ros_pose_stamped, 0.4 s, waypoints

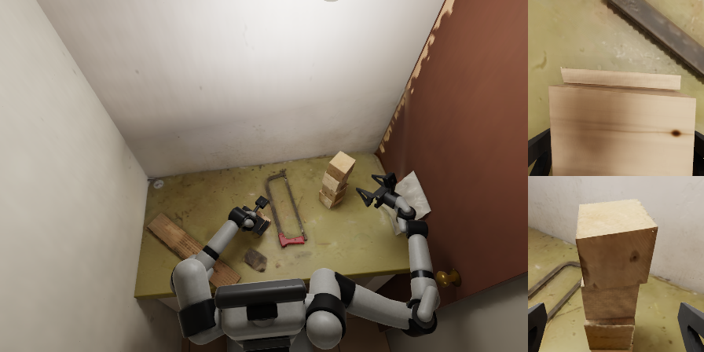R 443 -436 298, 80 55 -22, 56 -83 -1, 89. L 441 -2 59, 31 -29 -91, -68 -73 0, 89. Camera -138 -10 1304, 55 -3 -84, -10 -99 -3
right_pose: {position: {x: 0.4426, y: -0.4363, z: 0.2976}, orientation: {x: -0.746, y: -0.228, z: -0.597, w: 0.188}}
right_gripper: {position: 0.0887}
left_pose: {position: {x: 0.4415, y: -0.0015, z: 0.0588}, orientation: {x: 0.908, y: -0.359, z: 0.199, w: 0.079}}
left_gripper: {position: 0.0888}

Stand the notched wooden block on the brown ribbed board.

right_pose: {position: {x: 0.4421, y: -0.4335, z: 0.2970}, orientation: {x: -0.742, y: -0.229, z: -0.600, w: 0.191}}
right_gripper: {position: 0.0896}
left_pose: {position: {x: 0.4464, y: -0.0058, z: 0.0514}, orientation: {x: 0.907, y: -0.363, z: 0.199, w: 0.082}}
left_gripper: {position: 0.0608}
